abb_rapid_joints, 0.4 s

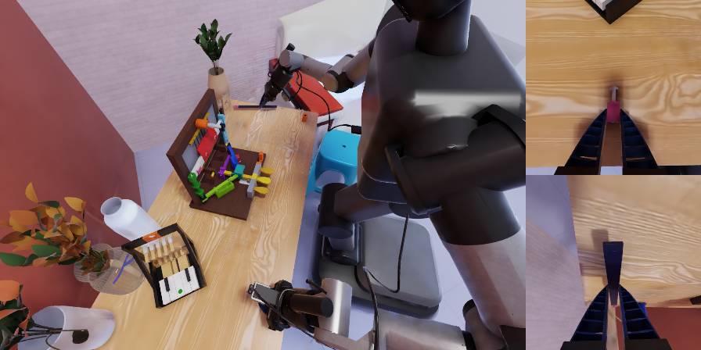R joints -27 -31 -36 -51 -41 65 32, 458 -489 38, 50 11 -86, -21 98 1, 15. L joints 36 45 1 -112 39 31 88, 237 401 22, 57 -4 -82, -5 -100 2, 19. Camera 220 458 796, 13 -55 -83, -97 -22 -1
T_ROB_R: MoveAbsJ [-27.4,-31.2,-36.3,-51.3,-40.8,64.6,32.2], vmax, fine, tool0;
T_ROB_R: g_MoveTo 14.9;
T_ROB_L: MoveAbsJ [35.5,45.5,0.7,-112.0,39.2,30.9,88.5], vmax, fine, tool0;
T_ROB_L: g_MoveTo 19.3;

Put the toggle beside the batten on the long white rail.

T_ROB_R: g_MoveTo 0.0;
T_ROB_L: MoveAbsJ [37.5,46.6,2.8,-115.3,39.7,32.6,87.4], vmax, fine, tool0;
T_ROB_L: g_MoveTo 0.0;
